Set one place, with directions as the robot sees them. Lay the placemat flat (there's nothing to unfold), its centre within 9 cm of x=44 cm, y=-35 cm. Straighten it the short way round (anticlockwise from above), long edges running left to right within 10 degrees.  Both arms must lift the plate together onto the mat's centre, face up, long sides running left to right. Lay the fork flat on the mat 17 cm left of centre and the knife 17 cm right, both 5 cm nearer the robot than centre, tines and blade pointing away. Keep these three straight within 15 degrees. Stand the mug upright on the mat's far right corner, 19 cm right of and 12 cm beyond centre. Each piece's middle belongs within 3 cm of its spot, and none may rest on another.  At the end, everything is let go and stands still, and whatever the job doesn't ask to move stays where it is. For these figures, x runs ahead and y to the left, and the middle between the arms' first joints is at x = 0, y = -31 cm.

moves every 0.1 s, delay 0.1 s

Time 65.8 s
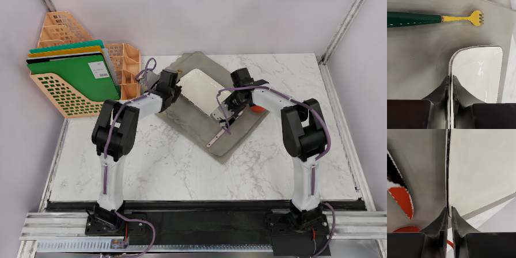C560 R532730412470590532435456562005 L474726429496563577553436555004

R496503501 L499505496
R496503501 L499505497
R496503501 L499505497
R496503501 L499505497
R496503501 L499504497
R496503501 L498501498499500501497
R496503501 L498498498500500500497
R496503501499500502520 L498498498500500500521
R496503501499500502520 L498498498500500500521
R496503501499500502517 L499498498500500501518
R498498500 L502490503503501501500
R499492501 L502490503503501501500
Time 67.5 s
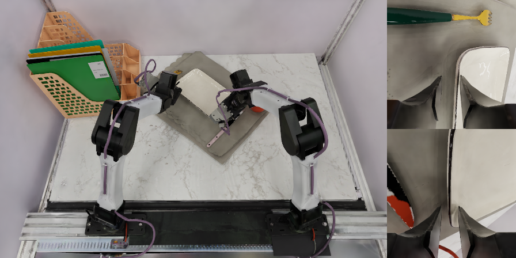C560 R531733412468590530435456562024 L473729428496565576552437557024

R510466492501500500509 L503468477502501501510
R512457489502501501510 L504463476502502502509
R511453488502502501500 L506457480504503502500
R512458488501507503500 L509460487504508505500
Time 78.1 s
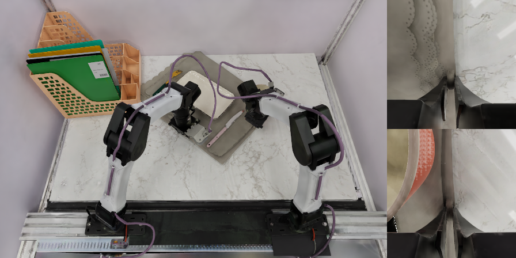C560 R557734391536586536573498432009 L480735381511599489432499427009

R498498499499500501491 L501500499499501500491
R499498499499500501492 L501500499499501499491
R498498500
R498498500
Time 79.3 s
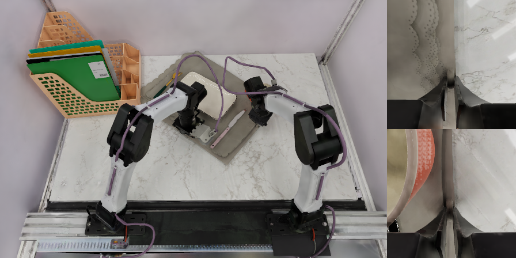C560 R563733392530589534578497437009 L486732377508599488438496422009

R533488513504487498492 L546494483501488496491
R530489516505486498492 L546494484501487495491
R530490518505484498492 L547494484502486495491
R526490517506486498492 L543494487502487495491
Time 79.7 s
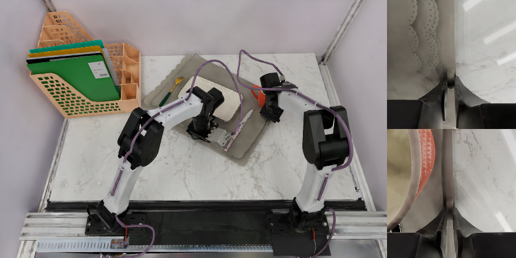C560 R571732395525590536585498447009 L497732371508599489447494415009

R526490521506483497492 L546494483502485495491
R524491524506481497492 L548494483502482494491
R519491523506483497492 L542493486502484494491
R514491529506480497492 L544493485503481494491
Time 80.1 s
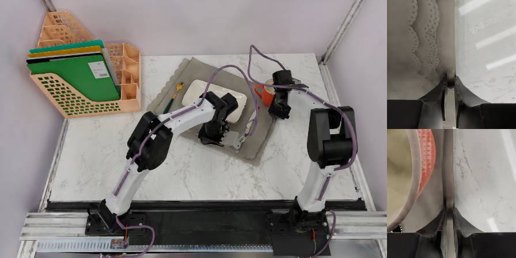C560 R578731398519590539591499459009 L508733366508599490459494409009

R508492532506478497492 L543493485503479494491
R504493531506480498492 L536493489503481495491
R496492533506479499492 L533493489503480495492
R490491533507479499492 L528493490503479495492
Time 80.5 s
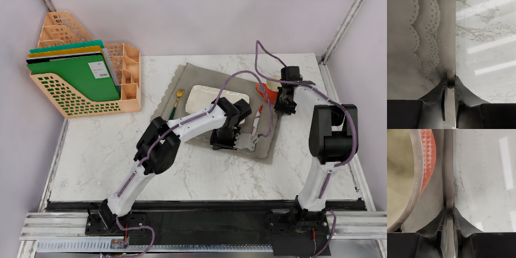C560 R582732403514590541596497472009 L517733361510599493473496404009

R486491534507479500492 L525493492503480496492
R482492531507480501492 L520494492502481496492
R479492527507481502492 L516495494502484497492
R478493524506483503492 L512495495501486497492
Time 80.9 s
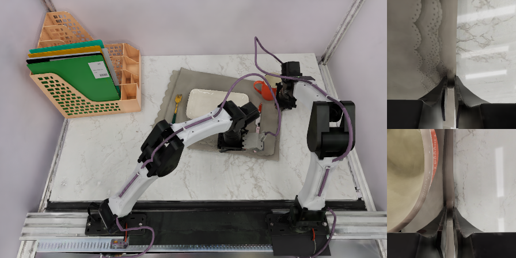C560 R582731409512590542599495484009 L522732359513599497486499401009

R477493522506484504492 L510495496501487498492
R476493521506485504492 L509495496501487498492
R475493520506485504492 L507495496501488498492
R474493520506485504492 L506495496501488498492
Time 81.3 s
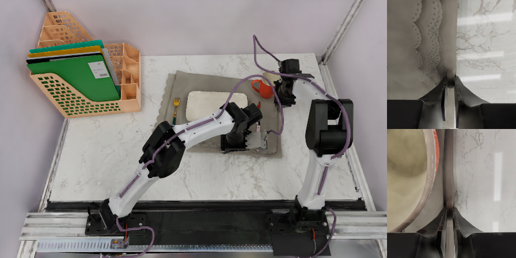C560 R581731411509590543599495490009 L524732358514599499492500400009

R474493518506486504492 L505495497500489499492
R476493516506488503492 L504495497500490499492
R476493514506489503492 L502495498500492499492
R477492513506490503492 L502496498500493499492
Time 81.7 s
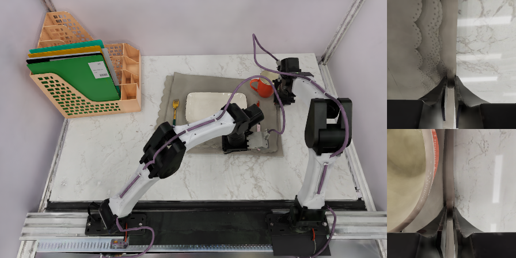C560 R580732413507590543600496493009 L525732358515599499495500400009

R477492513506490503492 L501496498500493499492
R477493513506490503492 L501495498500493499492
R479493512506491503492 L501495498500493499492
R482495510505493504492 L500496499500495499492
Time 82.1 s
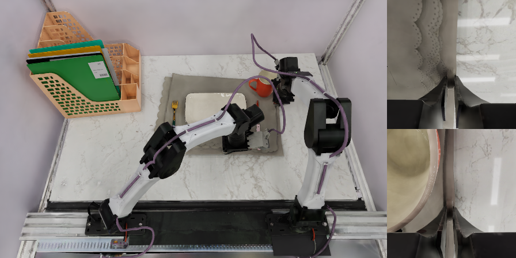C560 R578731414506589545600495497009 L525732357515599499500500400009

R486496507504495504492 L500496501
R491497504502498504492 L500496502
R496497502 L500496503
R499498501 L500496503502502499492
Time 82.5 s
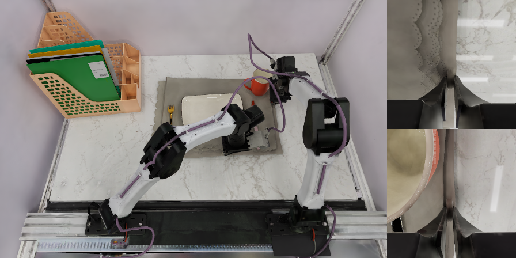C560 R575730416501588547600498502009 L525732356514599499504498400009

R499498501 L500496503502503499492
R500498501 L500496503502503499492
L501496503502503499492
L501495503502502499492
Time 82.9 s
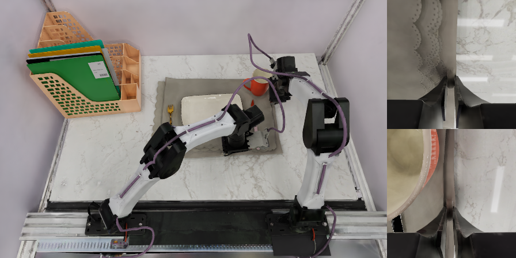C560 R575730416500588547600498503009 L525733356514599499504498400009

R501498500 L501495503
L501496503
L501497503
L501498503
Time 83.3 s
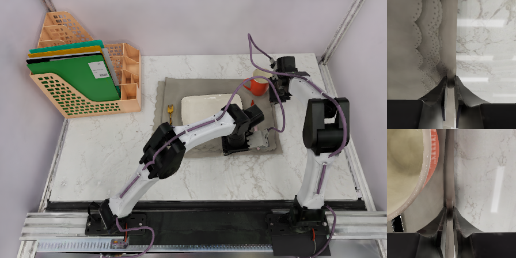C560 R575730416500588547600498503009 L525731356514599499504499400009

L501500503
L502500502
L502500502
L502500502
L501500503
L501500502
R500502500 L502504502
R501506500 L502508502
R501506500501501500531 L502508502500501499531
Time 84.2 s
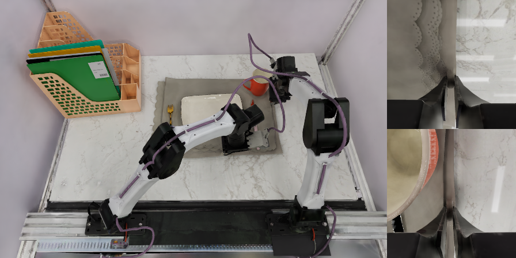C560 R575730416500588548600499502009 L525732356514599499503499400009

R501506500501500500531 L502506502500501499531
R502506500500501499527 L502504501500500499527
R515508498499503494500 L499504497498497501500
R525509497499506491500 L498505495498496501500
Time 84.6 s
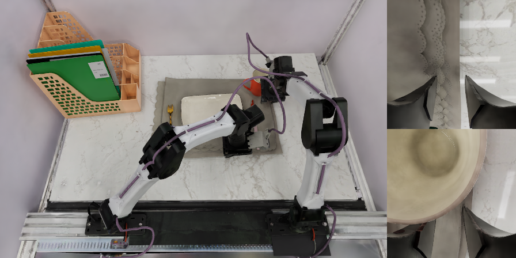C560 R567730416490587549599507507038 L526732358516599502498502400038

R528509497499506490500 L497504494497496502500
R528509497499506490500 L497505494497496502500
R525503495498506491500 L496496496497496501500
R522496493498505492500 L496489496497496501500
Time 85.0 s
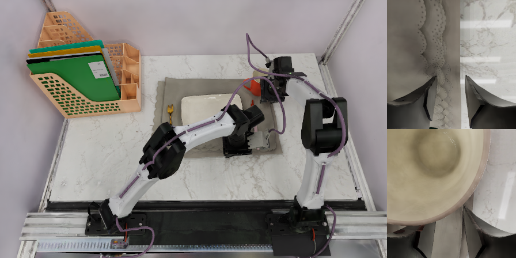C560 R569731416492587549600506506038 L526733357516599501499501400038

R517483492499504493500 L495476496498497501500
R511472488499502494500 L497464496
R511461483499502494500 L493456497
R512450481500502495500 L486454496
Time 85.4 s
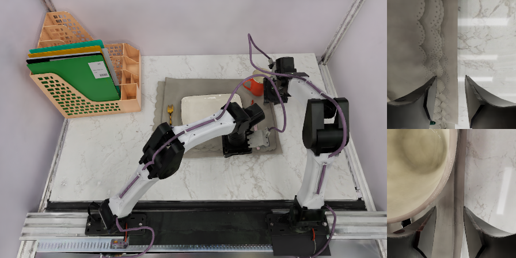C560 R571729414495588547600504504038 L525727357515599501500501400038

R516442473502502495500 L469452492499496499500
R519440465502502495500 L456450492500495499500
R521446459501501495500 L448457493500494499500
R522458453499501495500 L448465496500494499500
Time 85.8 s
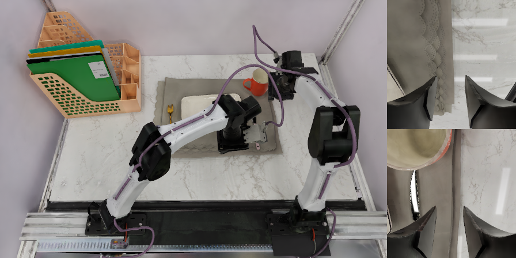C560 R574712408496586551600503503038 L515712354516599502503502400038

R521470451496500495500 L453475497499494499500
R516484459495500496500 L466487497499496501500
R515487461495499496500 L466491497499496501500
R514487462496499497500 L463491496499497500500
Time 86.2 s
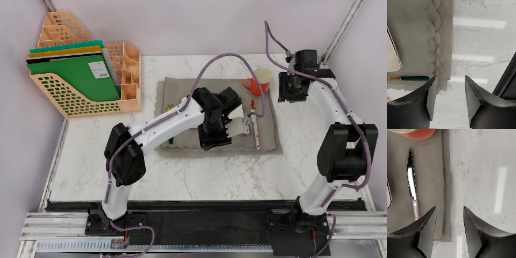C560 R578704398498586552600502501038 L504704353518598504508503400038

R514486459496498497500 L455489495499496500500
R513486465497499497500 L464487499500497499500
R510489472498498496500 L469489499501498498500
R508495478497498497500 L472495497500499499500
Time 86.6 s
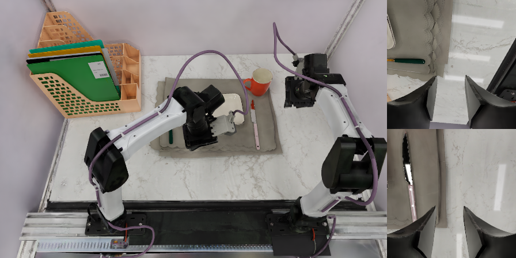C560 R581699390498585552600502501038 L492699351519598506514504401038

R507500480496498497500 L471502495
R507500481496499497500 L475500499499499500500
R507498483497499497500 L480499500
R505497484498499497500 L485500500
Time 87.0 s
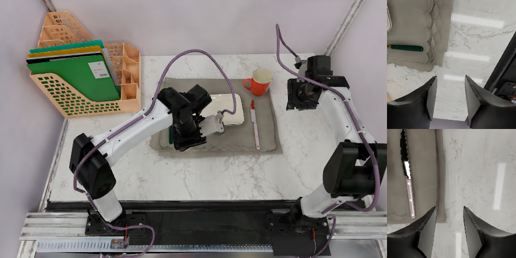C560 R582700387498586550600502501038 L483699350518598507516504401038

R505497487498499497500 L488502500498500499500
R505499488498499497500 L489503500
R504499490498499497500 L489504499
R505499490498499497500 L490503499498500499500
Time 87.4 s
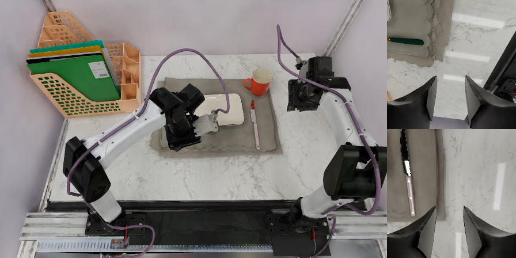C560 R582699386498586551600502501038 L480698349518598507517504401038

R505499491498499497500 L491502499
R505499491498499497500 L493502499
R504499492498499497500 L495503500
R503500494498500497500 L498504500
